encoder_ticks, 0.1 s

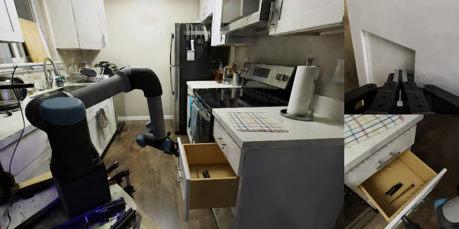R joints -172 -11 93 -191 -124 -41, 625 89 -296, 34 -52 -78, 58 -54 61, 1. Camera -123 -589 373, 68 65 -34, 69 -72 -1
97,1919,3108,-120,632,1577,1

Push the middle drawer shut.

82,1928,3091,-130,632,1553,0
